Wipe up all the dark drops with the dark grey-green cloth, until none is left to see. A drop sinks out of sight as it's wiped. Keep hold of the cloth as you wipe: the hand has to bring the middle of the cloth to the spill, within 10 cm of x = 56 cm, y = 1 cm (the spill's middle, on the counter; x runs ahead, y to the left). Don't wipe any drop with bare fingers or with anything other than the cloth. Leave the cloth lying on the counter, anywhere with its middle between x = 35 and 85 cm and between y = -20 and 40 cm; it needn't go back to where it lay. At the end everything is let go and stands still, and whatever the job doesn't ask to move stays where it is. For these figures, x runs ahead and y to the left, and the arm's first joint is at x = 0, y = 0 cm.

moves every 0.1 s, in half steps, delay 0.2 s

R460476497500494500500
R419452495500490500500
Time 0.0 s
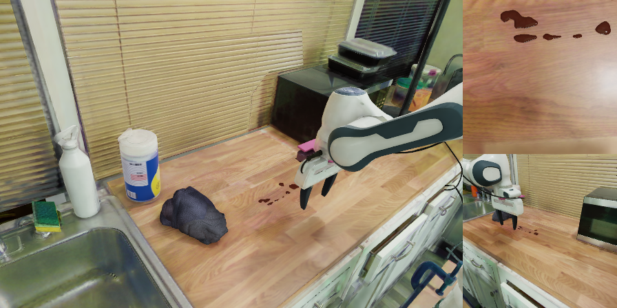C533 R569645420498600502580500559092e637529336

R396440493499486498500
R389436493497488497500
R397442497495490497500
R428462504494494495500
R429468506494494495500
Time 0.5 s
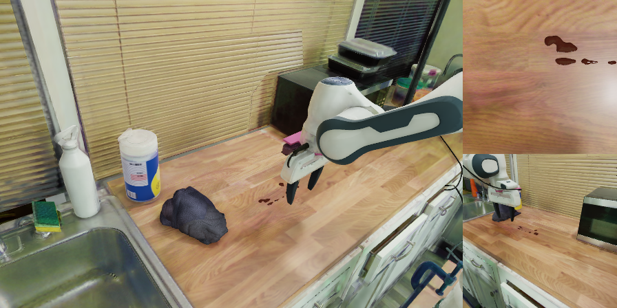C533 R554636418497600503575500566092e635529338

R424472506496494495500
R411468503496492495500
R430474502498494494500
R425476501498494494500
R420478503498494494500
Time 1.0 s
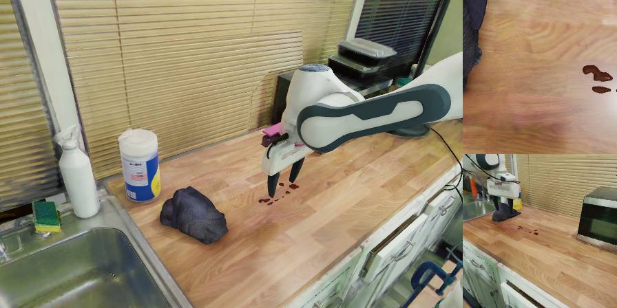C533 R540631417496600502572501570092e630530344

R409476502496492495500
R426480503496494495500
R422482504496494495500
R416484506498494494500
R405484503498494494500
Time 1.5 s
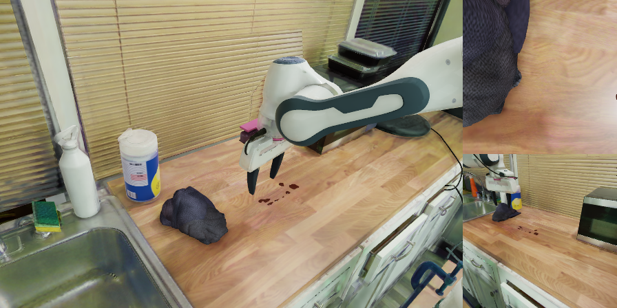C533 R527629416497600502568501573092e624531350

R421486502498496494500
R418488503496496495500
R414486507496494495500
R408484506498494494500
R420486505498494494500
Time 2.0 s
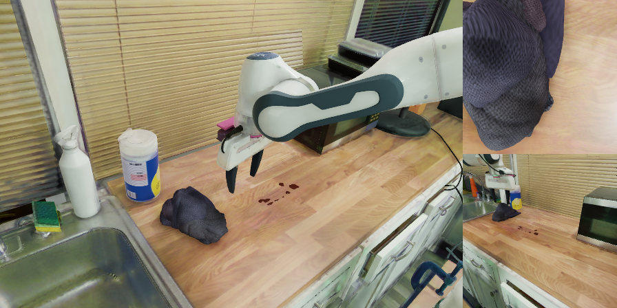C533 R513627415497600501565501576092e616535358

R426488505498496494500
R435490507498496494500
R442488507
R448488507
R456488507499498496500
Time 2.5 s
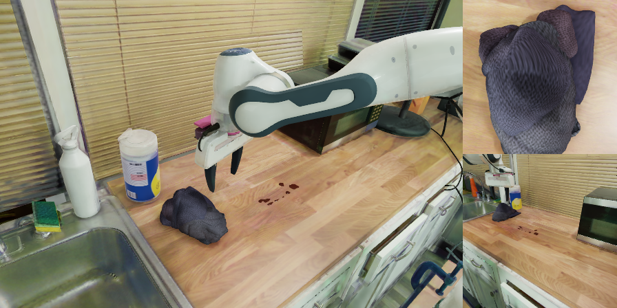C533 R500626414498600501561500579092e608539364

R464490506
R471490507
R473490506
R474490505
R474490504499500496500
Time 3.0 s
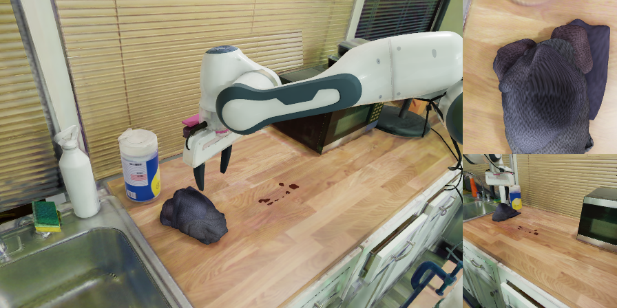C533 R494625414498600501560501580092e604542367

R478490504
R485490505
R489492505
R493492506
R495492506
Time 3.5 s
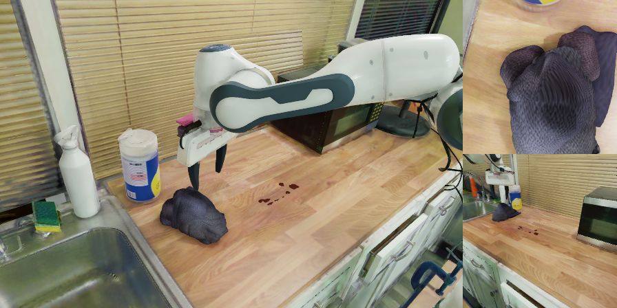C533 R491625414498600500559501580092e602544368

R495492504
R495492504
R496496501
hold
hold
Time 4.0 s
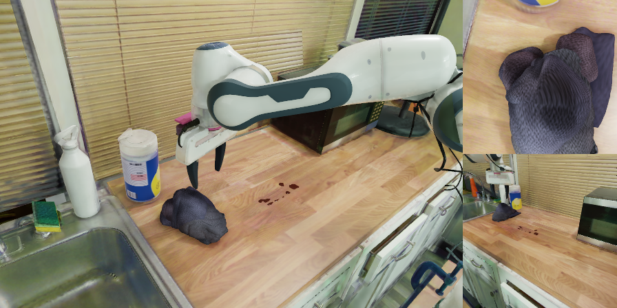C533 R491624415500600500560500580092e601545369

hold
hold
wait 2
R477516500500496500500
R452534502500494500500
R448538501500494500500
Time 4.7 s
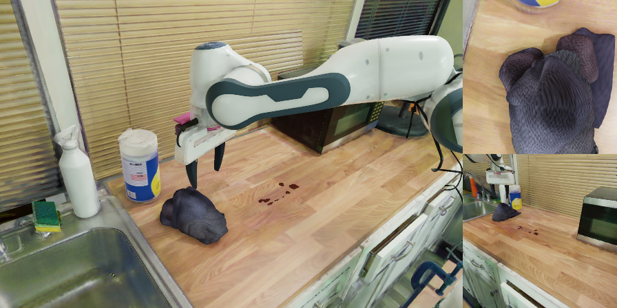C533 R490624415500600500560500580092e599546370

R438554502500492500500
R433562505499490502500
R446546508499494502500
R457554509
R465562510
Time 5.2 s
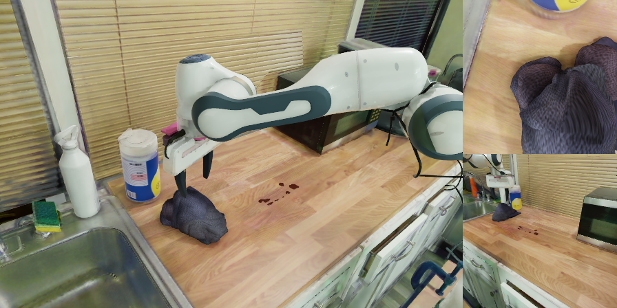C533 R482633414501600500556499583092e593552373

R474568510
R479568508
R486562508
R492552507
R495542506
